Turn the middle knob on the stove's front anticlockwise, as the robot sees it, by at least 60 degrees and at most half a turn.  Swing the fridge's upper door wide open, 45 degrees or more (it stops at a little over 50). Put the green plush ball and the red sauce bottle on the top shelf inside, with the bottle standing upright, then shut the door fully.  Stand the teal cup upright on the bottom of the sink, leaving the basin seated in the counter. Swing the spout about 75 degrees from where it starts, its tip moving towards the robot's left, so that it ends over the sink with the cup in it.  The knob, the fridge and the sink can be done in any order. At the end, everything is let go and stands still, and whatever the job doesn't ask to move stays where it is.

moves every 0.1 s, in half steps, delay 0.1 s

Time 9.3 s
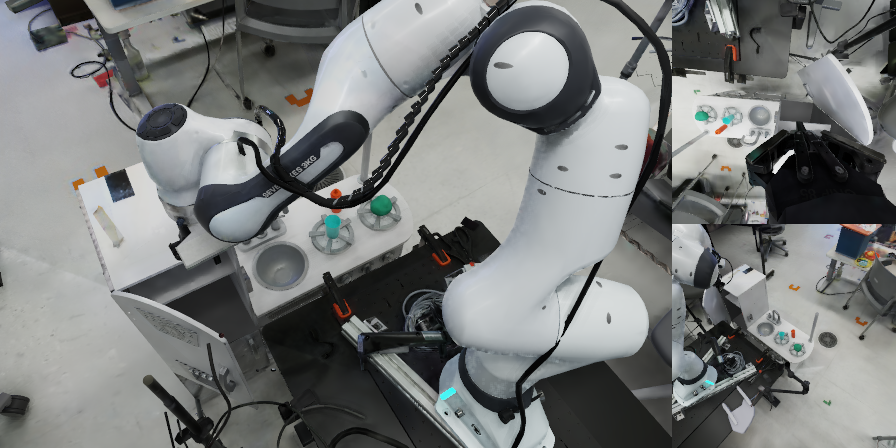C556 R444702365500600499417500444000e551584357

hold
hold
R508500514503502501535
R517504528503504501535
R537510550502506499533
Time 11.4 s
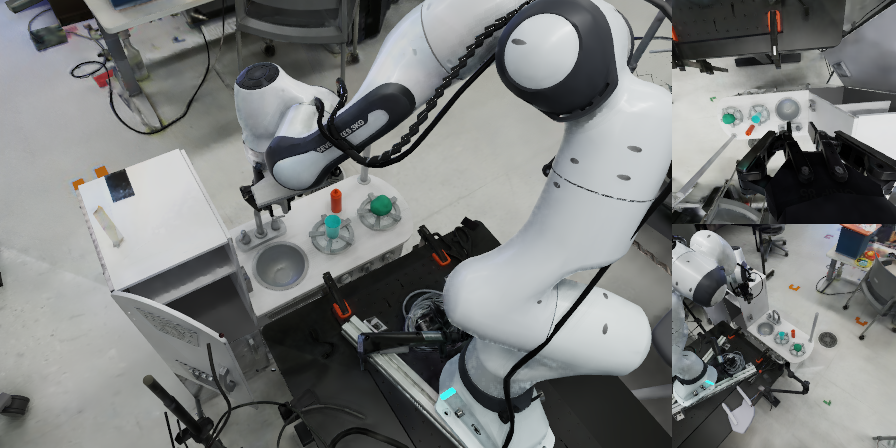C556 R472713402501600499409500460035e565585362

R543548556501506502535
R530538544501504502525
R528542545500504500516
R527546547500506500506
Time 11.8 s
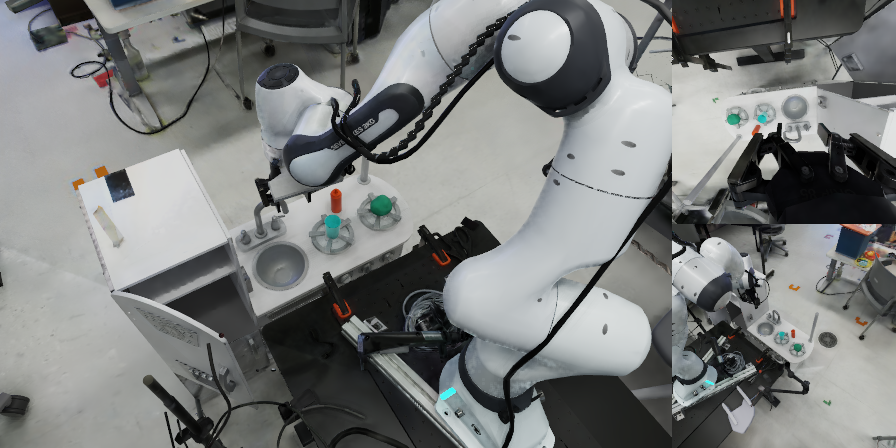C556 R479719410500600500407500463072e567589366

R531556557500508500500
R519546544
R517552545
R517556545501506502500
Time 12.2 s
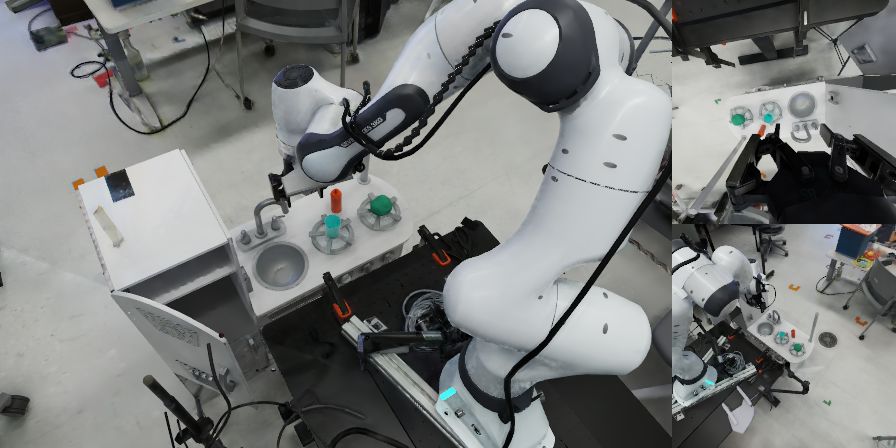C556 R485726418501600499406500466072e569593371

R523564553500506500500
R513552540
R514556542500506500500
R514560546501506502500
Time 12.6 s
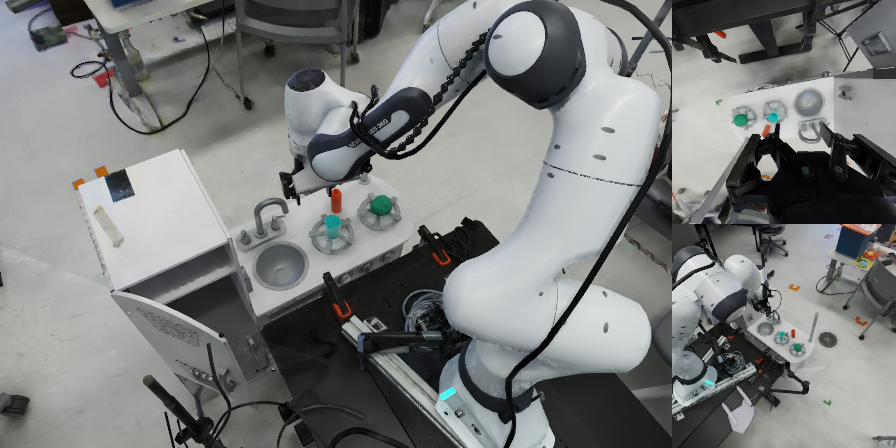C556 R490734425501600499405500469072e570598376

R522566556503508501500
R515554544500508500500
R515558544500508500500
R514562546500508500500
